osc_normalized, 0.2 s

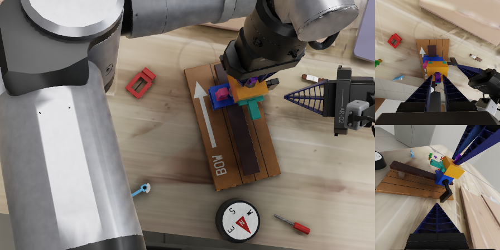R 342 -49 43, -1 93 -37, 88 18 44, 0. L 340 48 134, -9 -4 -99, 36 -93 0, 29. Camera 126 220 847, 17 -10 -98, 9 -99 12

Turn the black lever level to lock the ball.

[-0.009, 0.102, -0.065, 0.000, 0.000, 0.000, 1.00, 0.000, -0.001, 0.005, 0.000, 0.000, 0.000, 0.43]
